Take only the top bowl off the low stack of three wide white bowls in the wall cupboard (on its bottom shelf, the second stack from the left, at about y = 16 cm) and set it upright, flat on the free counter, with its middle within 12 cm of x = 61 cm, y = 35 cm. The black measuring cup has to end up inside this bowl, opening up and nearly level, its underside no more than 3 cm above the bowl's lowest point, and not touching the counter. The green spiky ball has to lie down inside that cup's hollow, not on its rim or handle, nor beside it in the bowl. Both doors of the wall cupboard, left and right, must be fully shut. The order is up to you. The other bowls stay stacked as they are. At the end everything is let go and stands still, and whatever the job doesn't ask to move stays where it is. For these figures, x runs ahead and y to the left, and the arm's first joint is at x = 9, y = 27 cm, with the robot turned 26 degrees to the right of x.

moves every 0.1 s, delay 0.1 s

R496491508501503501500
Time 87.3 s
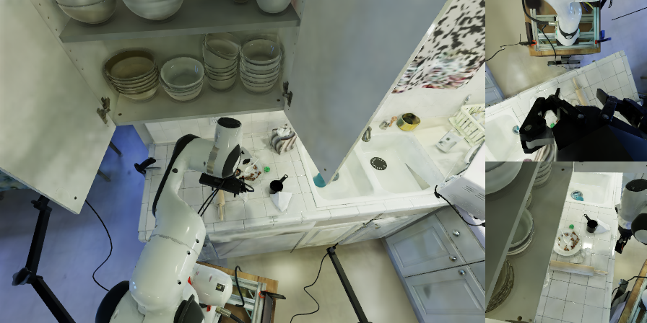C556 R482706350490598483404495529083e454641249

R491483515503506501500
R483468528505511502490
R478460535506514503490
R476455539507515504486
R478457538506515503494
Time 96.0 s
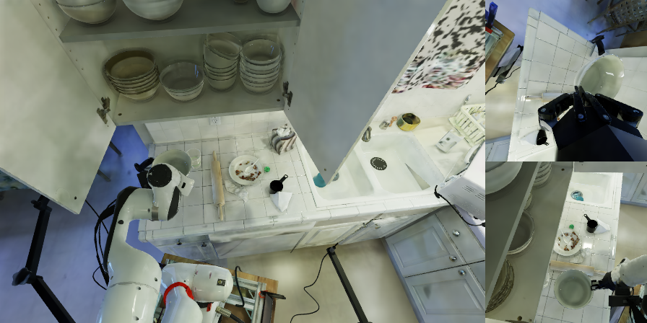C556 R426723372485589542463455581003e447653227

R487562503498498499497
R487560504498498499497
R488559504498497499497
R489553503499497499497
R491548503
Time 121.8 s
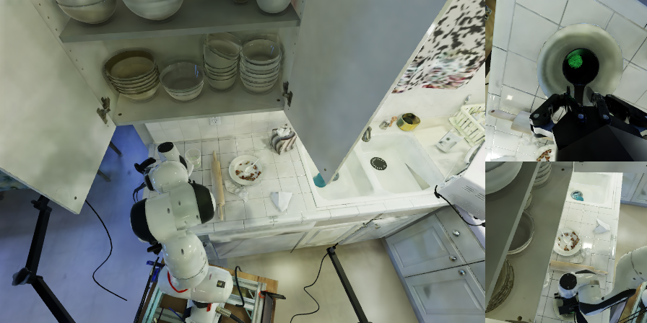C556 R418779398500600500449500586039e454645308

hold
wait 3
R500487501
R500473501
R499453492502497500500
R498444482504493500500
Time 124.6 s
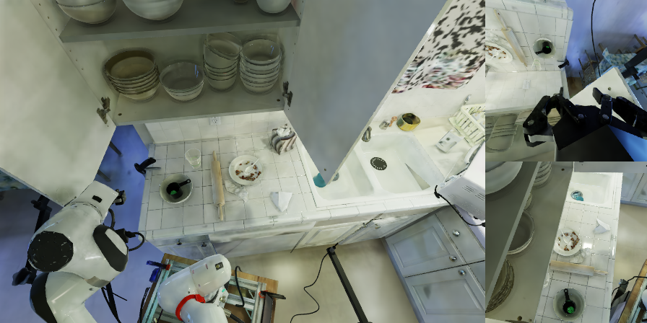C556 R390661329468569565406487469068e484673210

R473450474509485498500
R473450473509485497500
R473454478509487498500
R472460484508489498500
R472476502505493499500
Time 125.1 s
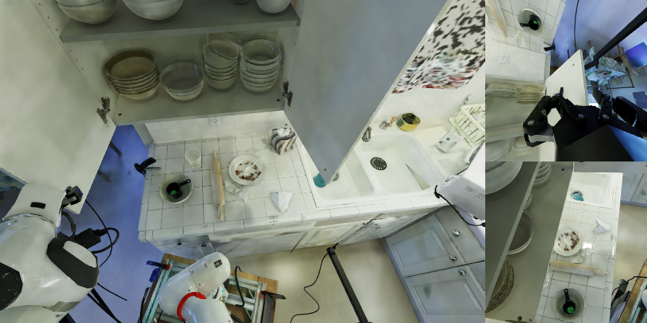C556 R374633315452558566419499442068e485666217

R472489515502497499500
R482498527
R490499528
R498499521
R499500517
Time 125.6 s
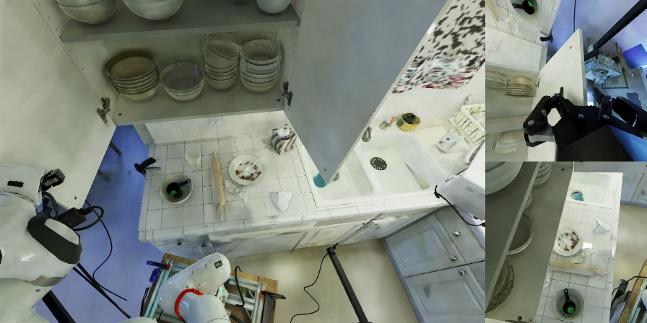C556 R366631325451557566420500440068e480658222

R500500509
R500500502
hold
hold
hold
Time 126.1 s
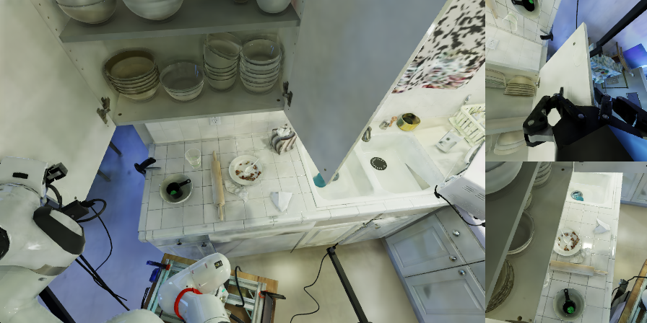C556 R366630329451557565420500440068e480657224

hold
R506501500
R512501500
R525501499
R534501499
R547501500499503500500
R554501502500505500500
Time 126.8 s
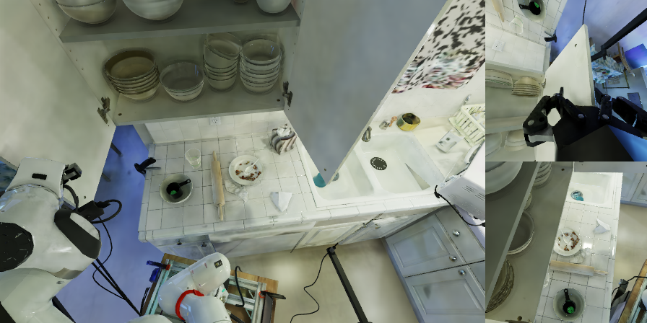C556 R378631329451557566419500441068e484662221

R560501507501506499500
R562501511500507500500
R562501518499507500500
R559500522500507500500
R556501528500507500500
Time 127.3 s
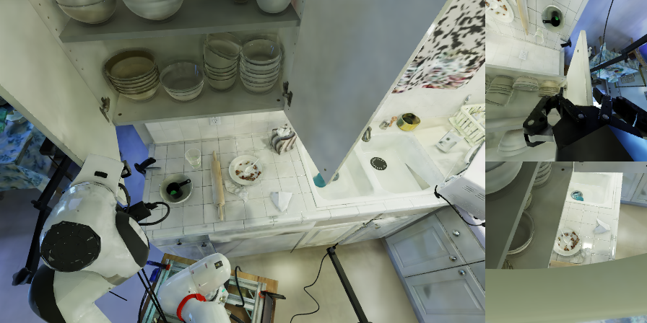C556 R410630334460557572413500451068e489671214

R555501531500508499500
R552501537500508499500
R549500541500508499500
R543499547500507500500
R540499550500507500500
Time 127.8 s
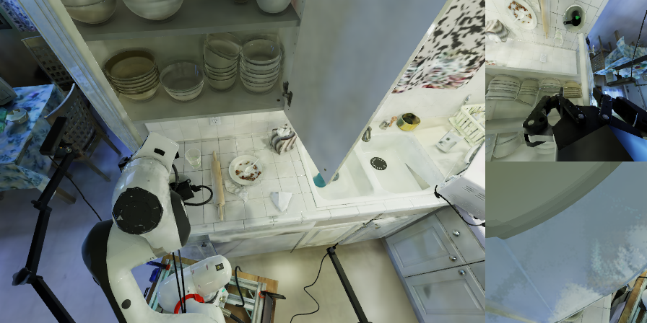C556 R438631352471557577406500465068e487669215

R535499554501508500500
R532499556501508499500
R525499559500508499500
R521498560500508500500
R514497560500508500500
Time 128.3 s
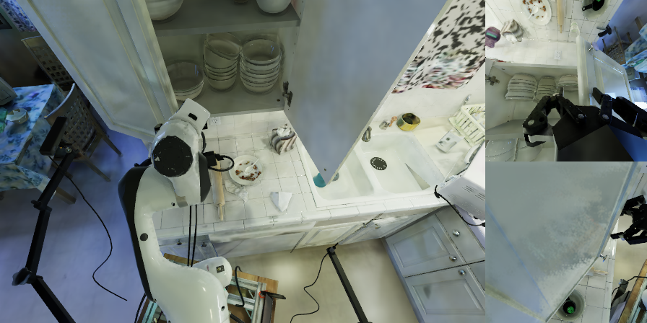C556 R455631381483557580402500479068e481655227

R511498558500508500500
R507498548500505500500
R505498540
R503498530
R501498527
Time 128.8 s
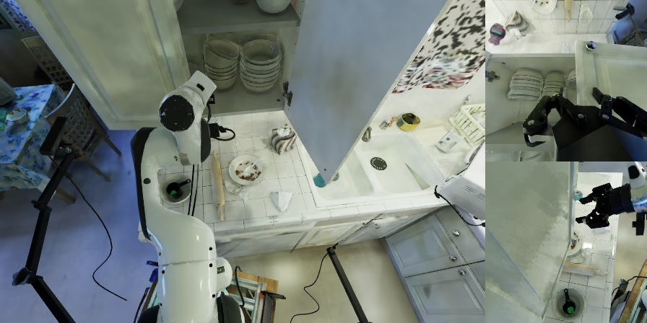C556 R460631406491557581401500488068e474643245

R500499522
R499499517
R499499511
R499499509
R499499505
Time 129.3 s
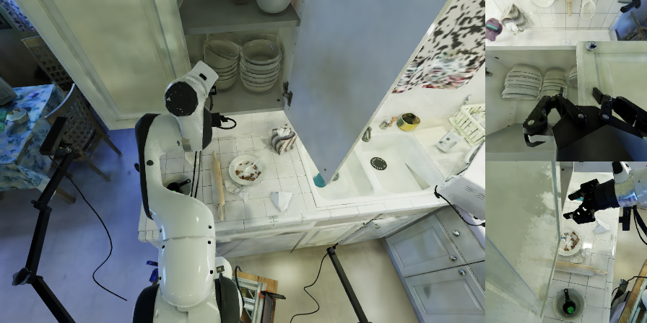C556 R460631415490557581401500488068e472641253

R499499502
hold
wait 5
R502500487
R504500473
R515501455
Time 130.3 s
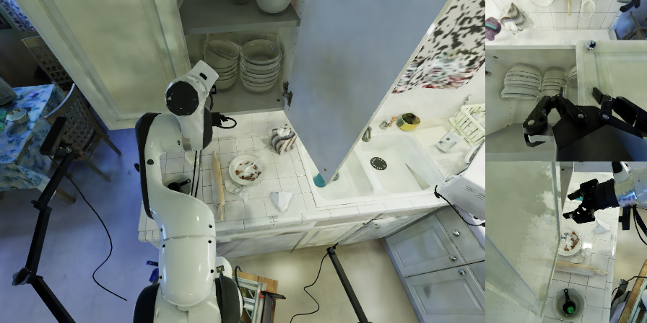C556 R460630413489557581401500487068e473641251

R525502449
R541502455
R550502463
R556502468
R553501467
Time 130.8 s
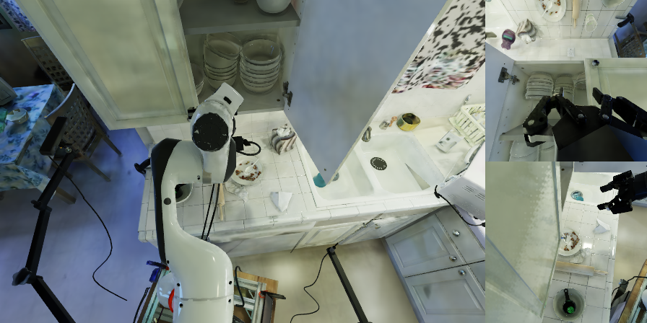C556 R479630391490557581401500488068e478650233

R554500465
R554501465
R554501466
R554500466
R555500466
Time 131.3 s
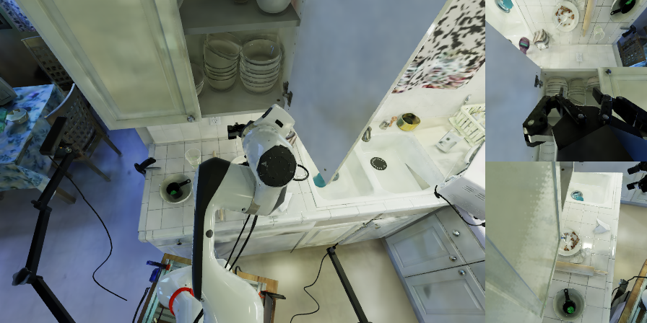C556 R508631372489557582401499488068e483658223

R554500467
R554500467
R554499466
R554499466
R554499466e518507503
